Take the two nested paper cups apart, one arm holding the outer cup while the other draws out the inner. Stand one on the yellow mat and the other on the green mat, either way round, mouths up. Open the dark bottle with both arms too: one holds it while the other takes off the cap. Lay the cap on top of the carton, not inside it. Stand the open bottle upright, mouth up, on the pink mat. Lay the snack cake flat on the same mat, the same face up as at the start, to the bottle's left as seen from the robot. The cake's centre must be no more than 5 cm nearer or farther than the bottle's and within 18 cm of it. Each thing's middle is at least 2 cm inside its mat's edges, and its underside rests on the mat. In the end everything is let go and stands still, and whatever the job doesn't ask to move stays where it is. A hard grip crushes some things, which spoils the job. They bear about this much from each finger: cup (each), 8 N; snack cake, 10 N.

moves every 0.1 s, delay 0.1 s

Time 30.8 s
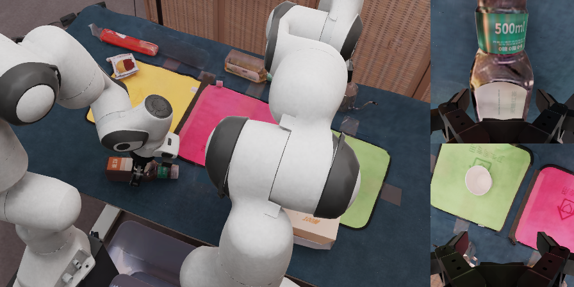C558 R566737443500600500400500504085e525645334 L443802419470595501496499400085e414644377

L501498501
hold
hold
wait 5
R500500500500500500487 L499499500501500500460
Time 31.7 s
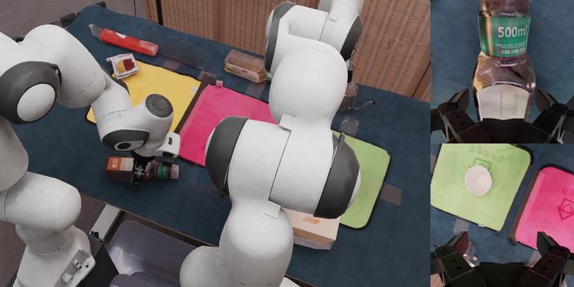C558 R566737443500600500400500504085e525645334 L443802419470595501496499400085e414644377

R500500500500500500487 L499499500501500500460
R500500500500500500488 L499499500501500500460
L499499499501500500460
L499499499501500500460
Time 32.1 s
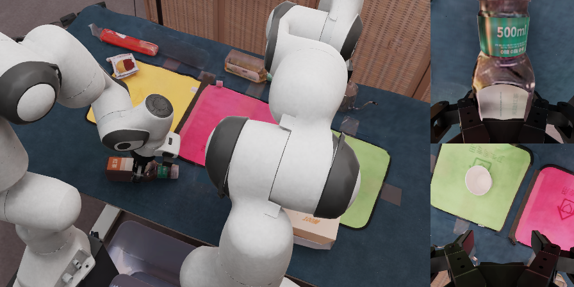C558 R566737443500600500400500504072e525645334 L443801419470595501495500400051e414644377

L499499499500500500460
L499500499500499500460
L499500499500499500460
L499500499500499500460
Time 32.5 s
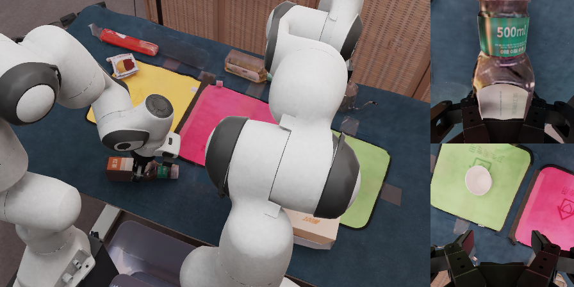C558 R566737443500600500400500504072e525645334 L443801419470595501496500400050e414644377

hold
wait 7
L500488500
L501476500
L507463504499502494490
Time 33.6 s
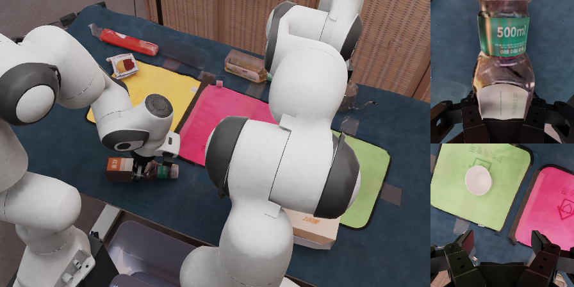C558 R566737443500600500400500504072e525645334 L443800418471596498500498400050e413643372

L515451510500505488490
L516452512501507487490
L517450514501507485490
L519450512500507484490
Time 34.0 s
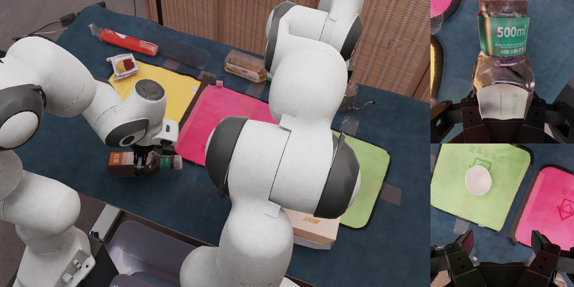C558 R566737443500600500400500504072e525645334 L448789421485599497498497400050e408642360

L519457510499507485490
L525459512498507482490
L531461513497507480490
L528468511497506483490
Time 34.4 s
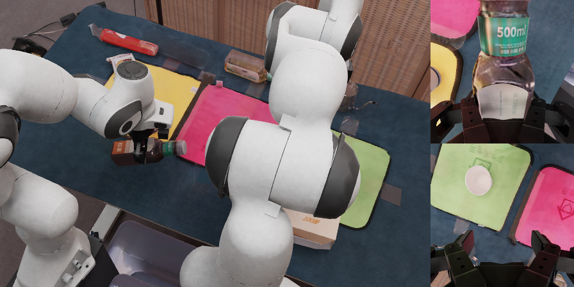C558 R566737443500600500400500504072e525645334 L453780423500600496495496400050e403641352

L535471514497506482490
L543473517497506480490
L539477516498506483490
L543483520498506482490
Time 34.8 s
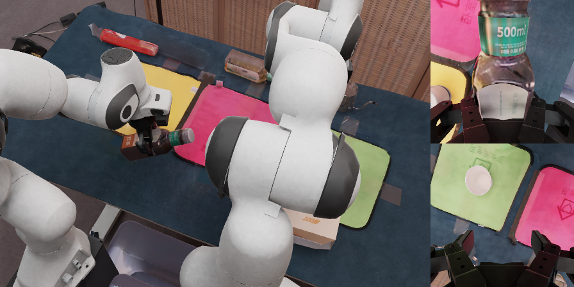C558 R566737443500600500400500504072e525645334 L462773426519598493491495401050e399641353

L547489523497506481490
L544494524498506483490
L548498528498506483490
L551501531498506482490
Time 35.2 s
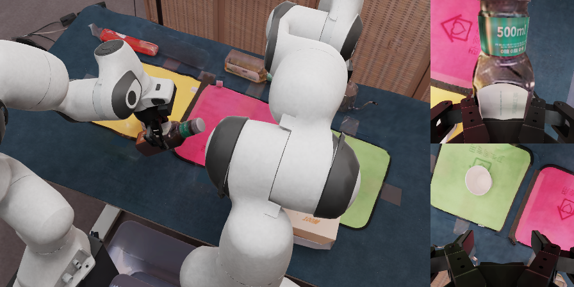C558 R566737443500600500400500504072e525645334 L470771428533594490488493401050e400641358

L549501530499505483490
L550501532499505482490
L553501533499505481490
L549499530499505483490
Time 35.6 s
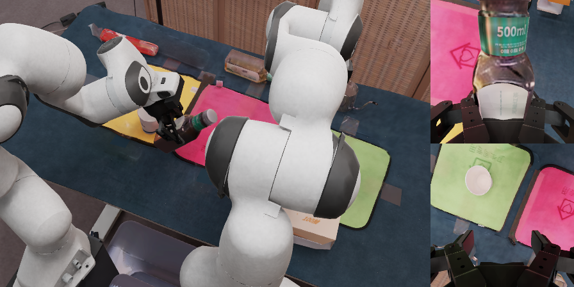C558 R566737443500600500400500504072e525645334 L482772434549586486485493401050e407642367

L551499530499506482490
L554498531499505480490
L550497529499505481490
L552498531499505480490
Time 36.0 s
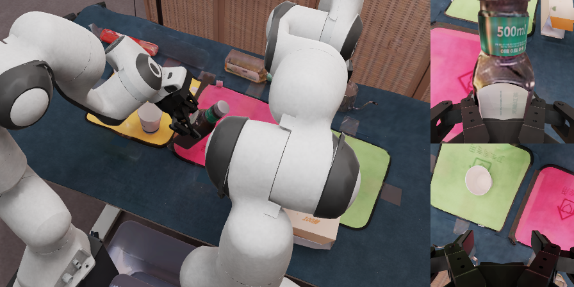C558 R566737443500600500400500504072e525645334 L494773439562576482481492402050e414644376

L553498532499505479490
L549497531500504480490
L549498533500504480490
L551498534499504478490
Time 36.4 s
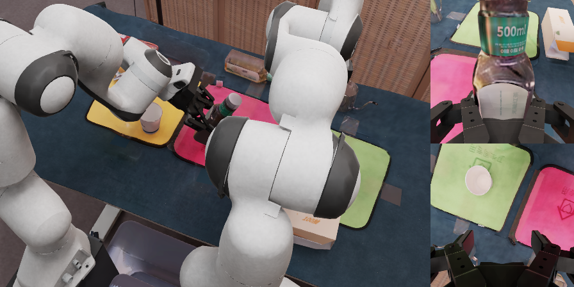C558 R566737443500600500400500504072e525645334 L506773443573565478478493403050e421649385

L547496532500504479490
L549497533500504479490
L551497534500503478490
L548496531500503479490
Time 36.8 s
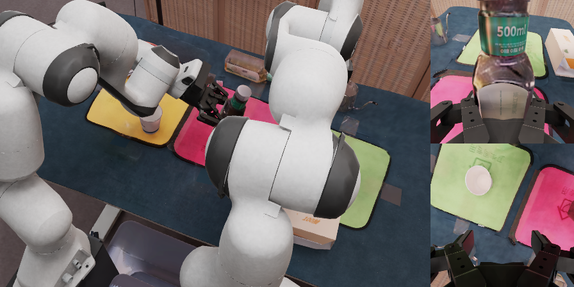C558 R566737443500600500400500504072e525645334 L517774449582551474474493404050e428655394

L550496531500503477490
L552496532500503476490
L548496530500503478490
L535496526501502483490
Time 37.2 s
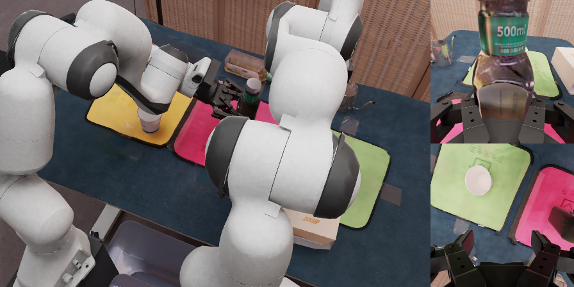C558 R566737443500600500400500504072e525645334 L529774454589535471471495405050e433662403

L523495521502501488490
R486500507 L514492516503500491490
R473501513 L510488513503500492490
R469501516 L509487511503500492490
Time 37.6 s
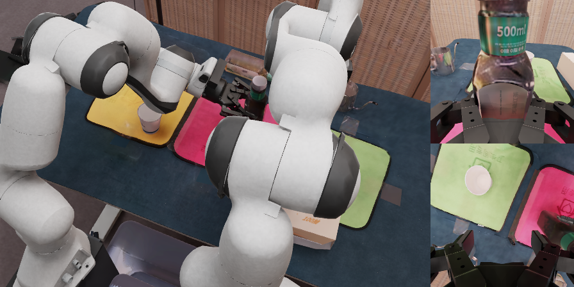C558 R563737445500600500400500503072e524645335 L532776457590531470470496405050e435667408

R461501520500502498500 L509487510503500492490
R458502522499503498500 L507490508502500494490
R465502521499503498500 L505496506501500496490
R465503522499503497500 L503509503
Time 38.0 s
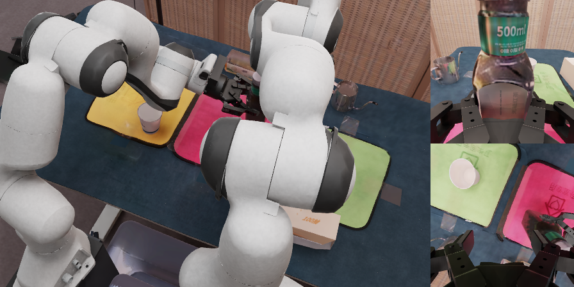C558 R552737449499600500400499502072e523645336 L534772459592526471470500405050e435668409

R465503522499503496500 L502519501
R471503520499503496500 L501522499
R468504520498502495500 L501525499
R467505521498502495500 L501525499
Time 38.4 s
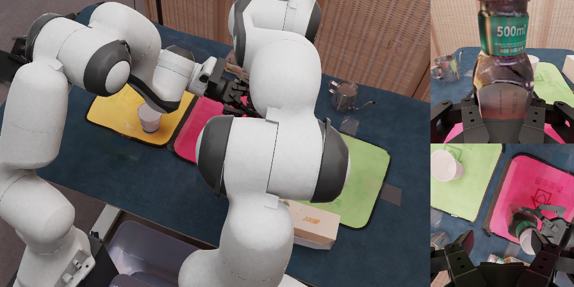C558 R539738455499600500400499503072e521646339 L534779459592526471470500405050e436671411

R473505520498502494500 L501521500
R480517517499502494500 L501518500
R487526514499502494500 L501515500
R495525511499502494500 L501510500
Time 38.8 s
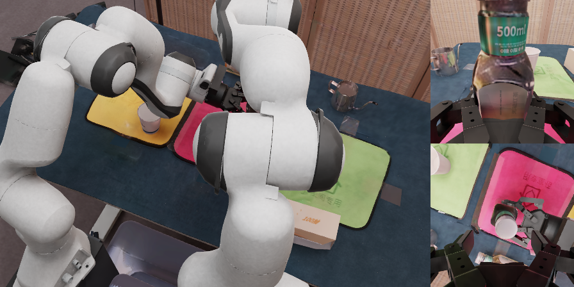C558 R531740458499600498400499503072e521648343 L534784459592526471470500405050e437675414

R500527510500502495500 L500505499
R502526508501502495500
R503524507502502495500
R503522505502502494500
